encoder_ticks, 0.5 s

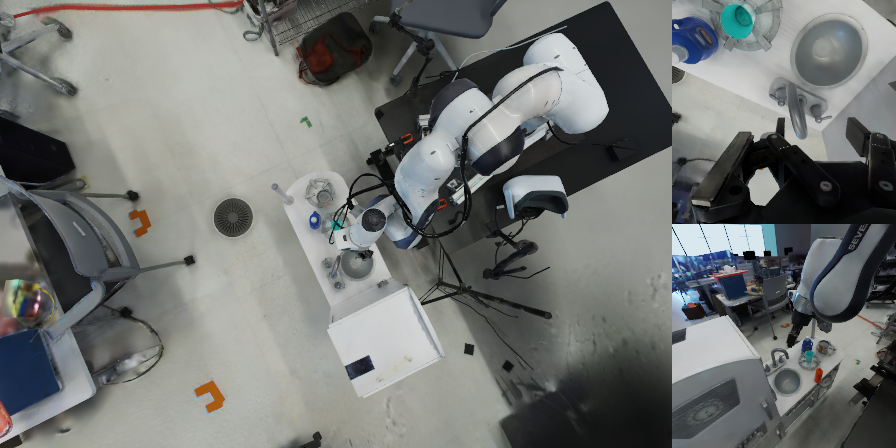R joints 4 56 9 -107 -8 179 -17, 635 169 246, 25 16 -96, -53 85 1, 63. Camera 683 155 1511, -3 -8 -100, -92 40 0
2088,2688,2147,828,1957,4087,1849,63

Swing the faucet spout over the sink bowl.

2080,2865,2164,1032,1941,4080,1808,64
